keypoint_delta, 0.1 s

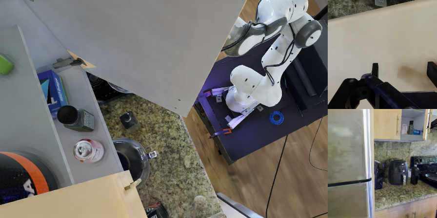R -51 833 253, -64 46 -62, 69 0 -72, 72. Camera 1469, 0 98 18, 100 0 0

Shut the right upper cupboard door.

R486506451488497532474497509
